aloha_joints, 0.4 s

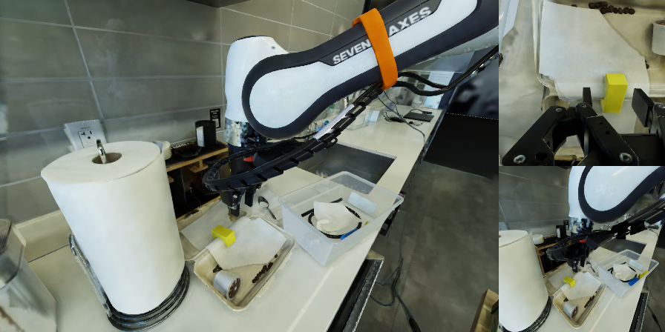R joints 19 15 10 -106 -2 123 13, 552 300 144, 1 4 -100, -29 96 3, 47. Camera 235 512 453, 72 -52 -46, -58 -82 3
[0.326, 0.270, 0.177, -1.854, -0.038, 2.141, 0.218, 0.54]

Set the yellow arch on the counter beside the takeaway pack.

[0.367, 0.391, 0.173, -1.699, -0.085, 2.080, 0.275, 0.55]
